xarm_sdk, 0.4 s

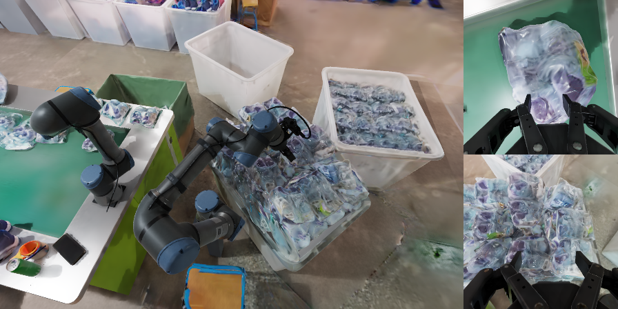R 216 -615 418, 34 -35 -87, -72 -69 0, 88. L 313 597 69, 0 -1 -100, -23 -97 0, 55. Camera -433 -527 1234, 57 13 -81, 23 -97 0
right.set_servo_cartesian([215.5, -615.1, 418.1, -179.7, -29.3, -46.6])
right.set_gripper_position(850)
left.set_servo_cartesian([312.7, 596.5, 69.0, 179.7, -0.3, -13.2])
left.set_gripper_position(533)

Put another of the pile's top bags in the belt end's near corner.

right.set_servo_cartesian([215.5, -615.1, 418.1, -179.7, -29.4, -46.7])
left.set_servo_cartesian([320.5, 526.4, 167.1, 180.1, -0.3, -22.2])
left.set_gripper_position(535)
